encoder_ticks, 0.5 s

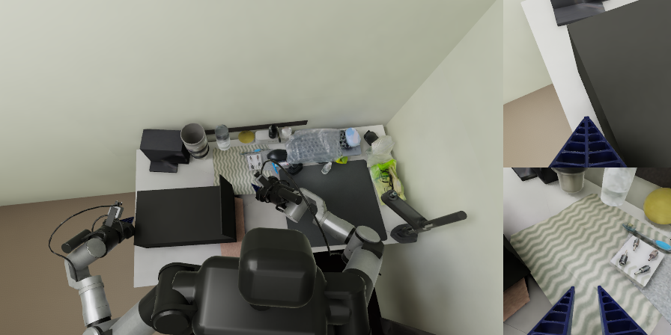R joints -43 -34 59 -87 -40 25 -86, 446 36 61, 48 66 -58, 82 -57 4, 28. L joints 33 45 38 -100 88 59 139, 242 525 129, 62 -15 -77, -23 -97 0, 0. Camera 50 22 1359, 34 2 -94, 6 -100 0
1564,1659,2716,1060,1596,2337,1073,28,2424,2564,2483,905,3046,2724,3629,0

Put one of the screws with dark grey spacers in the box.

1490,1849,2554,1221,1793,2636,1321,26,2424,2564,2483,905,3046,2724,3629,0
